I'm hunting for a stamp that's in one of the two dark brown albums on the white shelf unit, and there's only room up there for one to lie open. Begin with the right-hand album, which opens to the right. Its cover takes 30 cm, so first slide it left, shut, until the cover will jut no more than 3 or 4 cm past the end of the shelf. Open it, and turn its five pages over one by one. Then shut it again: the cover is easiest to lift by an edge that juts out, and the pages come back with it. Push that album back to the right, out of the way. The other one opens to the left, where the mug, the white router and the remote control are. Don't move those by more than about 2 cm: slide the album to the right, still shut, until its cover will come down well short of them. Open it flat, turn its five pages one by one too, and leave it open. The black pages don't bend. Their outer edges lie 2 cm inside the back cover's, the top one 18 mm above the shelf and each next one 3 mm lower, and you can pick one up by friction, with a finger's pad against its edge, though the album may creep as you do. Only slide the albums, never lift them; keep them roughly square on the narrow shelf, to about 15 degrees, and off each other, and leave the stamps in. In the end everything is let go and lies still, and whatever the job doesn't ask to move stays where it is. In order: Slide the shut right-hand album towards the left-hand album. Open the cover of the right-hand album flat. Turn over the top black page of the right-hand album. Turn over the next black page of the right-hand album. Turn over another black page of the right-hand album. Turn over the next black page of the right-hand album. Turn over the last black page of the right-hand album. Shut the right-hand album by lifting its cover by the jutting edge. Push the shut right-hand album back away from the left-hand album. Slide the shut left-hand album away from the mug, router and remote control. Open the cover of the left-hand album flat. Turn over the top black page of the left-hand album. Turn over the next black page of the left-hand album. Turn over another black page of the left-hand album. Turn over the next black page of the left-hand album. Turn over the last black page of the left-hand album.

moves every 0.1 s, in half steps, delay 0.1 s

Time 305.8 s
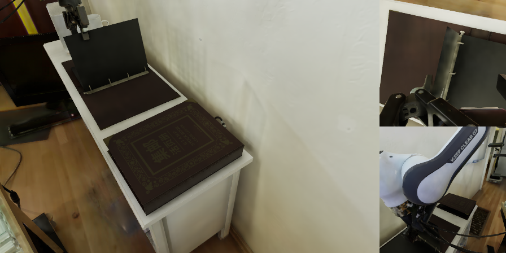C544 R398599468512593465430533563085e382475387

R486556569508498479500
R485564567514496483500
R483570568518494486500
R480576570521494489500
R477580569522494491500
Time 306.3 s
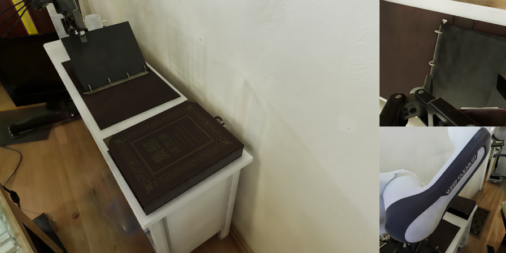C544 R391608478522592468432538562085e376487395

R486562554518496492500
R489566550517496493500
R489572550517496493500
R493570549517498493500
R494584542513498494500
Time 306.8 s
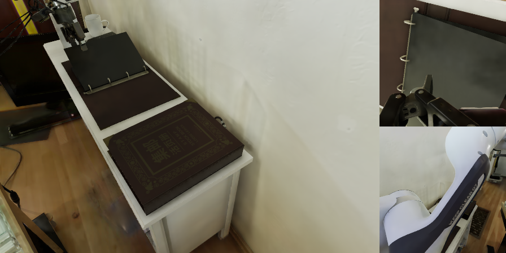C544 R386620486524594476430534563085e373496399

R498592536511500495500
R501582532509500496500
R504572531507500495500
R501548537507500495500
R494528546507502495500
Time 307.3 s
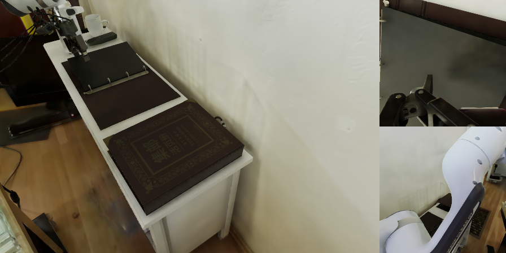C544 R383633491525595479430532563085e371507402

R492496547505502496500
R490472543
R502436521
R513408499
R516424487
